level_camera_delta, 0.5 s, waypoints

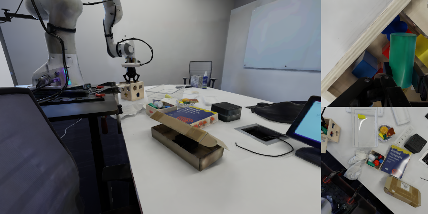R -235 201 1200, 2 100 -6, -100 2 -9, 29. Camera 315, 0 31 95, 100 0 0

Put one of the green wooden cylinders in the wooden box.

R502528506503501500471
